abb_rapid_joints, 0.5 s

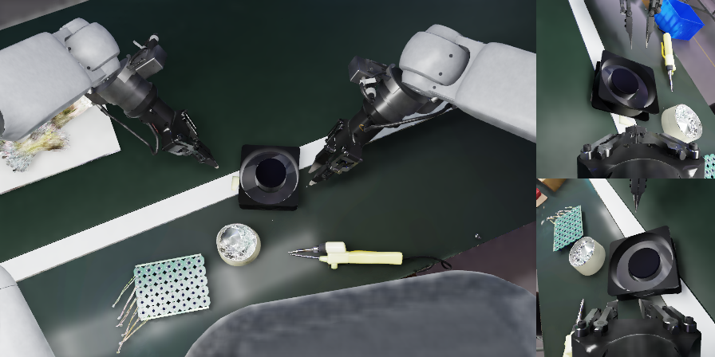R joints 32 33 -89 94 62 -27 -59, 368 -127 66, -28 60 -75, 88 -15 -45, 29. L joints 141 70 -64 -66 -86 0 73, 420 50 58, -50 -55 -67, -85 18 49, 0. Camera 110 1 954, 28 -5 -96, -16 -99 0
T_ROB_R: MoveAbsJ [31.5,32.9,-89.0,93.7,61.8,-27.2,-58.5], vmax, fine, tool0;
T_ROB_R: g_MoveTo 29.2;
T_ROB_L: MoveAbsJ [140.6,70.1,-63.9,-66.2,-86.5,-0.5,73.1], vmax, fine, tool0;
T_ROB_L: g_MoveTo 0.0;

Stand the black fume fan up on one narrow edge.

T_ROB_R: MoveAbsJ [32.5,33.9,-91.2,90.9,63.2,-26.0,-60.3], vmax, fine, tool0;
T_ROB_R: g_MoveTo 28.3;
T_ROB_L: MoveAbsJ [141.0,70.5,-64.1,-65.7,-86.8,-0.2,73.6], vmax, fine, tool0;
